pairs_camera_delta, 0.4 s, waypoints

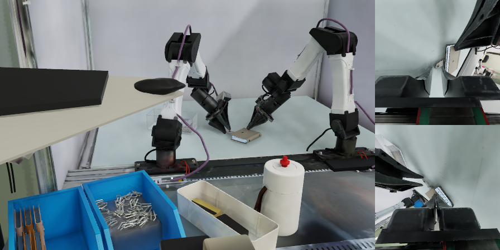R 248 5 1443, -70 64 30, 70 69 17, 0. L 156 13 1449, 72 68 14, 57 -47 -68, 22. Camera 534, 0 -94 -35

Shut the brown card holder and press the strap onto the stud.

R: position x=+9 y=+15 z=+1 rotation rx=-1.0 ry=+2.0 rz=-2.9 | L: position x=+13 y=+0 z=-11 rotation rx=-1.1 ry=+0.4 rz=+1.4 grip=+1
